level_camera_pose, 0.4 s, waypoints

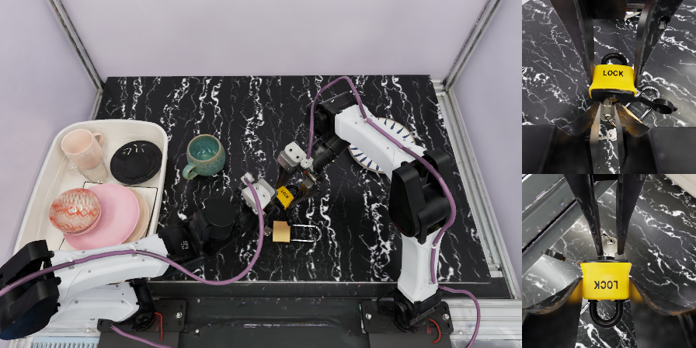R 41 784 412, -71 47 -52, -63 -9 77, 47. L 5 778 388, 70 26 67, 67 10 -74, 18. Camera 962, -2 86 51, 100 2 0
R510696353429547448437491577047 L501695347570526567567510426018

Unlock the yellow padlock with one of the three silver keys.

R510696354428547448437490577003 L502695348568524569567519428000
